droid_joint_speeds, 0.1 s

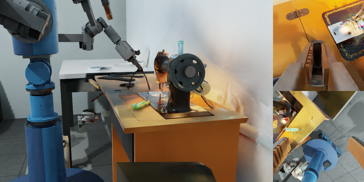R joints 63 5 -114 -61 -126 -94, 229 -493 318, 31 6 -95, -67 -69 -26, 68. L joints 0 84 -90 -53 72 -69, 472 40 114, 60 -25 -76, -37 -93 1, 9. Camera 149 -1224 269, 23 95 -21, 97 -24 0

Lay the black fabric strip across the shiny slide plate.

[0.00, 0.00, 0.00, 0.00, 0.00, 0.00, 0.00, -0.11, 0.81, 0.87, 0.01, 0.09, -0.74, 1.00]
